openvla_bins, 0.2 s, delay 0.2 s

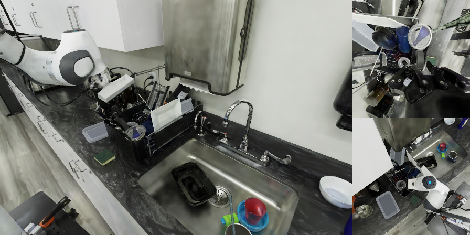R -252 1 738, 15 74 65, -54 61 -57, 42. Camera 742, -3 -86 -51

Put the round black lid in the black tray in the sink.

128 128 128 128 128 128 0
